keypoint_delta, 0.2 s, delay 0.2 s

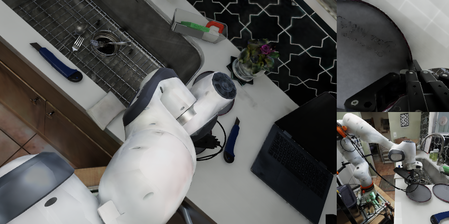R 329 823 276, -1 100 1, -100 -1 2, 4. Camera 856, 36 87 34, 92 -38 0

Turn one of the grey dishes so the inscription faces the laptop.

R510491464497500505509501490
